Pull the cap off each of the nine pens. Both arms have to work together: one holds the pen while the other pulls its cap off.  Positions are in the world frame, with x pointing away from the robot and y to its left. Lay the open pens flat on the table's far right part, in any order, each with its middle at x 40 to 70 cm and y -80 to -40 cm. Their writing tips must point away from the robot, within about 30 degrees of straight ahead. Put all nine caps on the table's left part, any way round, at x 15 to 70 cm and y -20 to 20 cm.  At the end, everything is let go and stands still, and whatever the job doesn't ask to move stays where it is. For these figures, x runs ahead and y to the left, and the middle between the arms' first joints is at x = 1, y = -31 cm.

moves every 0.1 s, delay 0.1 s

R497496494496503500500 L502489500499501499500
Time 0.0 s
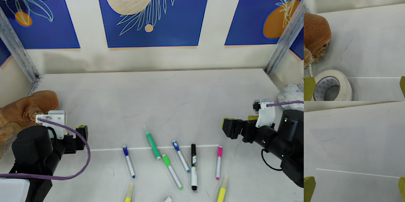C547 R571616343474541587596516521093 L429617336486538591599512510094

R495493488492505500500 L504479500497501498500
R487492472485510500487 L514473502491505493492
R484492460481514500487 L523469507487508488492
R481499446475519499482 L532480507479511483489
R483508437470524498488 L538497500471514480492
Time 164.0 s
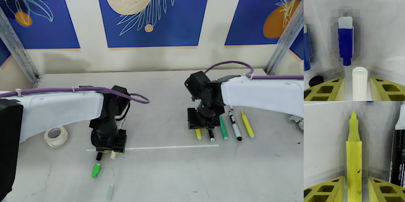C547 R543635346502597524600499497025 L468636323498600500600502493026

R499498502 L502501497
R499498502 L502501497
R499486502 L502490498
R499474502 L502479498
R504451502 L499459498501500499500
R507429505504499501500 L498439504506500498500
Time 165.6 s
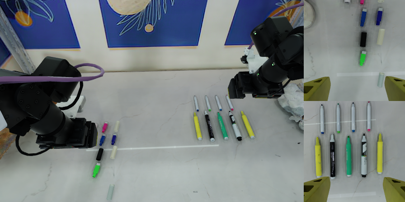C547 R571593346504592540600497497059 L452599311500597525600499502060

R495487504505495503500 L494482511511500501500
R494487505505496503500 L494483511510500501500
R494487505505497503500 L494483511510500501500
R494487506505497503500 L495483511511500501500
R495487506505497503500 L496484511510500501500
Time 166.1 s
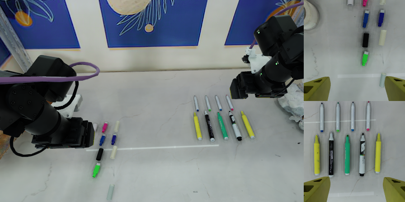C547 R572592345503592540600496500059 L450598311499596528600500502060

R496488506505498503500 L498487510509500500500
R497490506504499502500 L500492510506500500500
R499493507504500501500 L501496508504500499500
R500495507503500501500 L501498506
R500496506 L501498504
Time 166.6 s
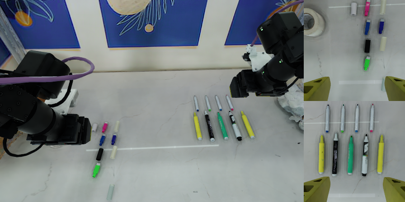C547 R570591345500591541600499503059 L449594313498594535600501502060

R500496506 L501499502
R500498504
R500499503
hold
hold
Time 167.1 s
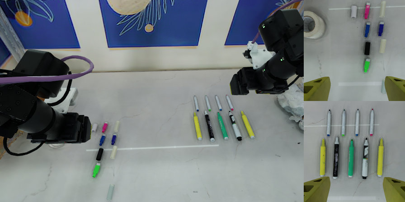C547 R570589347499590543600499503059 L449594313499593536600501503060

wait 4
R500502500
R500502500
R500502500
R500502500
R500502500
R500502500
R500502500
hold
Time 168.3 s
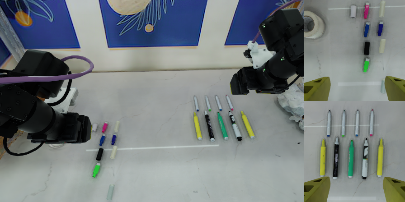C547 R570589347499590544600499503059 L449594313499593536600500502060

R500502500
hold
hold
hold
hold
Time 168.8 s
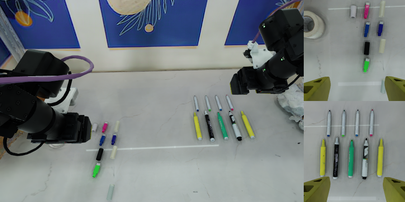C547 R570589347499590544600499503059 L449594313499593536600500502060

done
